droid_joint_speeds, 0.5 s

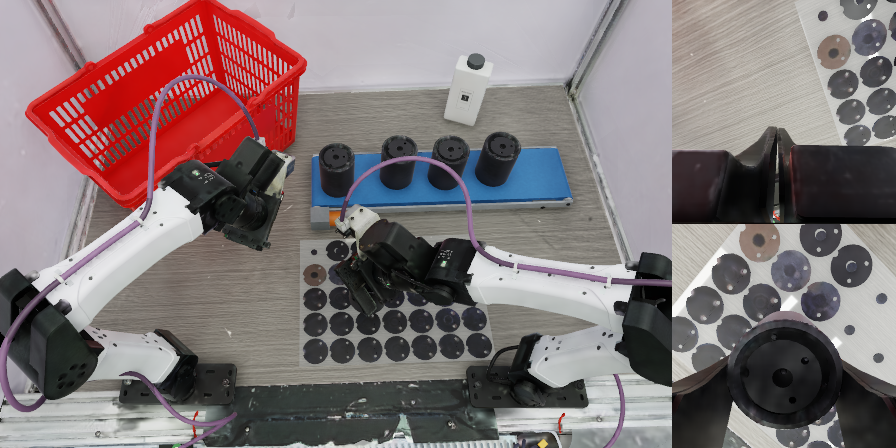R joints 63 74 45 -22 10 14, 161 -34 105, 43 47 -77, 72 -70 -3, 72. L joints -38 73 64 -58 -8 -16, 211 156 169, 38 -14 -91, -35 -94 0, 0. Camera -201 4 945, 50 3 -87, 1 -100 -2

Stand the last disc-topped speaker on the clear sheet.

[0.01, 0.07, -0.15, 0.00, -0.01, -0.01, 0.30, 0.00, 0.00, 0.00, 0.00, 0.00, 0.00, 1.00]
